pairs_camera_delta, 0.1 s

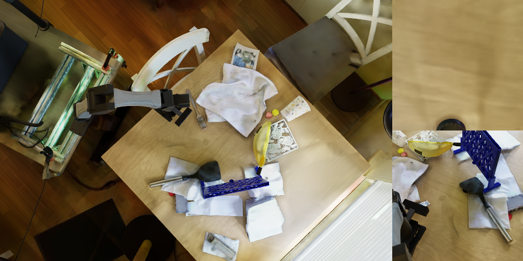R -157 -130 1432, -2 9 100, -63 77 -8, 54. Camera 1462, 0 -5 -100

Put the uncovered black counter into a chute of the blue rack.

position x=+11 y=+2 z=+17 rotation rx=+0.0 ry=+2.9 rz=-1.3 grip=-1
